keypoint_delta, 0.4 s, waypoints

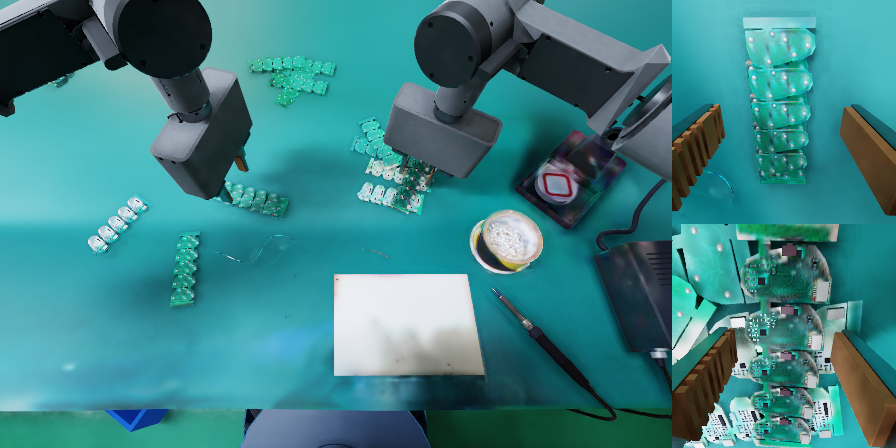R 139 463 303, -3 100 5, 88 5 -47, 42. L -158 429 265, 0 100 0, 29 0 96, 53. Base. Head 0 66. Camera 482, 0 91 41, 100 0 0

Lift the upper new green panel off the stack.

R504456486496500502505500498 L502522498497500496501500504 E500499
